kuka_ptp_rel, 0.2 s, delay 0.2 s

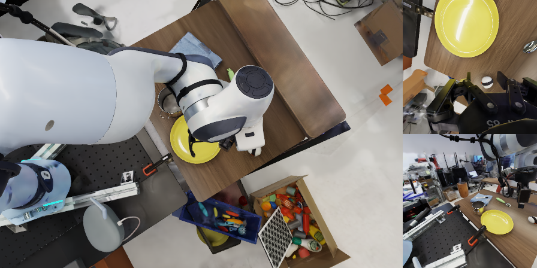R joints -4 28 -11 -116 -6 142 55, 563 -173 128, -8 -13 -99, 90 43 -13, 59. Camera 429 -213 906, 7 12 -99, 86 -52 0

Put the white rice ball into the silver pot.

PTP_REL {A1 -3.77, A2 2.56, A3 2.33, A4 3.23, A5 1.32, A6 -0.11, A7 -6.59}
GRIP(70.1)
